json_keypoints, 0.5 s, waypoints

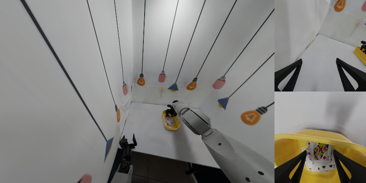R 723 -334 28, -2 15 -99, 1 -99 -15, 72. L 456 133 110, 99 0 -15, 4 -96 28, 90. Base. Camera 153 60 849, 79 0 -61, 0 -100 0
{"right": {"points": [725.4, -352.8, 146.8, 722.3, -288.7, 35.4, 723.3, -380.0, 21.2]}, "left": {"points": [337.0, 133.0, 127.3, 457.9, 80.2, 125.0, 453.6, 185.4, 94.6]}, "base": [0.0, 0.0, 0.000]}

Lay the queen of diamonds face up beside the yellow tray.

{"right": {"points": [726.7, -351.1, 149.8, 723.4, -289.1, 38.3, 724.3, -374.9, 24.4]}, "left": {"points": [337.0, 133.1, 127.2, 457.8, 80.2, 125.0, 453.7, 185.2, 94.6]}, "base": [-0.1, 0.0, 0.000]}
